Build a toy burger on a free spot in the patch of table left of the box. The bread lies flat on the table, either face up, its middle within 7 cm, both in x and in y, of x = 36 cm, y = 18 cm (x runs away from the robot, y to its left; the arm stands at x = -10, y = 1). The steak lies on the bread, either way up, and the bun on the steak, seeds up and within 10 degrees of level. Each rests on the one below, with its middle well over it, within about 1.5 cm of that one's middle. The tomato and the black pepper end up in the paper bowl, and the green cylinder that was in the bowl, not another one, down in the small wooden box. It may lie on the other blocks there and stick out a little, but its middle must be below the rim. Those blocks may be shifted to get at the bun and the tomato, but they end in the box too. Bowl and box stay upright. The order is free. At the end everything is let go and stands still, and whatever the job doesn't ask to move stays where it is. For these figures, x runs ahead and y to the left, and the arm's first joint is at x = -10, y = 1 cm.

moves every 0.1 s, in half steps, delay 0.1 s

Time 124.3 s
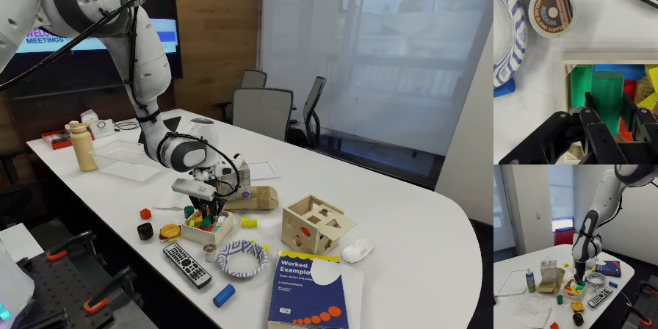C526 R469644442498600498409499542030e426487392

R518540514
R518540514
R518540516504498496490
R518538516504498496490
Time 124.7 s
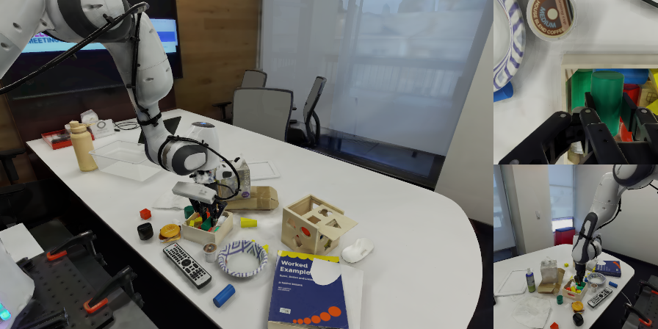C526 R469647442498600497409499542030e426489392

R516534512506498496490
R512530508506500496490
R510526504506500496490
R508524504504500496490
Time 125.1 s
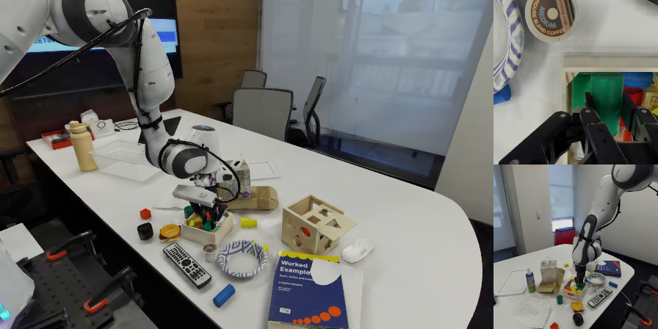C526 R469650441498600498409499541030e427491393

R508520504504500496490
R506518506504500496490
R508518506506500496490
R508518506506500496490
R508518506504500496490
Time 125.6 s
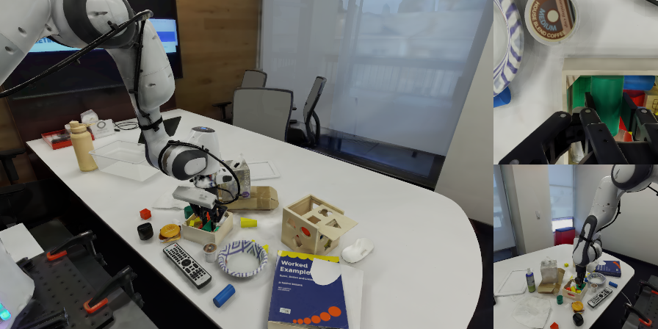C526 R469650441498600498409499542030e428492393

R508516506
R506516506
R506512506
R506506506
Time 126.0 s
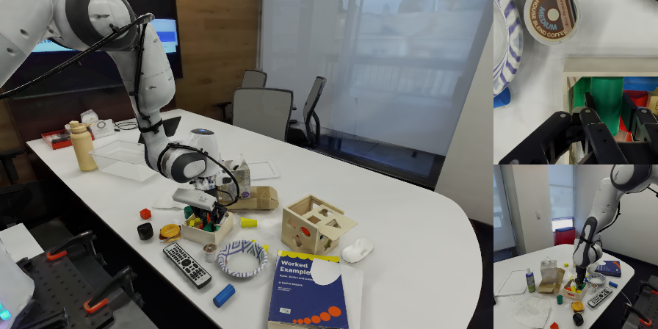C526 R469652441499600499409500542030e428493394

R506502506
R504500506
R502500504
hold
